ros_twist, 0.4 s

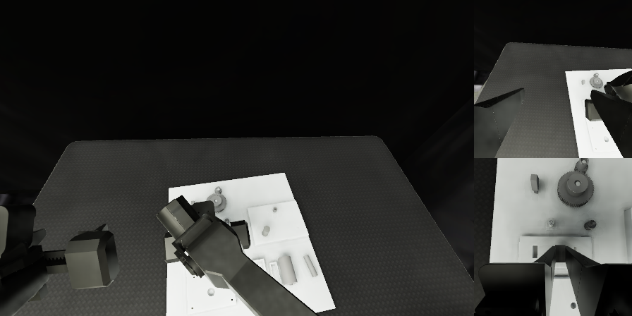R 413 68 48, 42 4 -91, 11 -99 1, 10. L 354 254 277, 75 2 -66, 3 -100 1, 86. Camera 232 25 602, 61 -6 -79, -7 -100 3

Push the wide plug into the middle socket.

right_twist: {linear: {x: 0.000, y: -0.001, z: -0.016}, angular: {x: 0.00, y: 0.00, z: 0.00}}
right_gripper: {position: 0.008}
left_twist: {linear: {x: 0.000, y: 0.000, z: 0.000}, angular: {x: 0.00, y: 0.00, z: 0.00}}
left_gripper: {position: 0.086}
